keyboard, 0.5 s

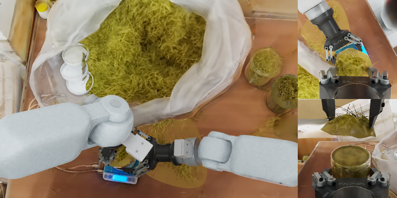R -87 1166 191, -90 43 6, 7 0 100, 85. L -78 1059 188, 0 100 0, -56 0 -83, 73. Camera 1250, 0 96 29, 100 0 0

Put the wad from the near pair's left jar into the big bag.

R> d1 f1 s1 z16 L> d9 r1 w55 e7 x1
